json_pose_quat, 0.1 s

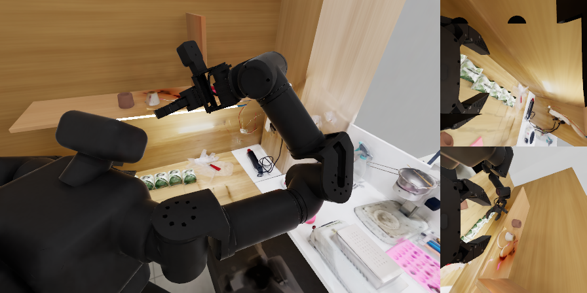R 330 32 510, 11 86 -49, 99 -13 -1, 89. L 372 333 117, 77 -24 -59, -27 -96 3, 108. Camera -157 -373 799, 74 33 -58, 41 -91 0
{"right": {"position": [0.330, 0.032, 0.510], "rotation": [0.335, -0.649, -0.569, -0.378], "gripper": 0.089}, "left": {"position": [0.372, 0.333, 0.117], "rotation": [0.075, 0.884, -0.115, 0.448], "gripper": 0.108}}

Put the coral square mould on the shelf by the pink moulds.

{"right": {"position": [0.352, 0.033, 0.483], "rotation": [0.325, -0.667, -0.555, -0.377], "gripper": 0.090}}
